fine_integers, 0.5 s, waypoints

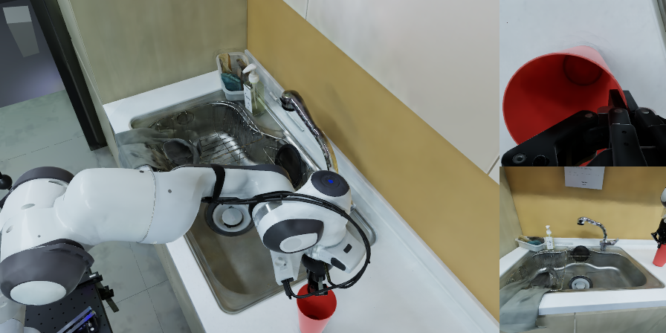R 622 -192 138, -4 -9 -100, 41 91 -10, 4. Camera 273 -499 1059, 33 57 -75, 87 -49 1
62206,-19209,13774,-6627,-30513,1530,379

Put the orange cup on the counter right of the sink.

62302,-19044,15035,-6596,-30404,1553,5117
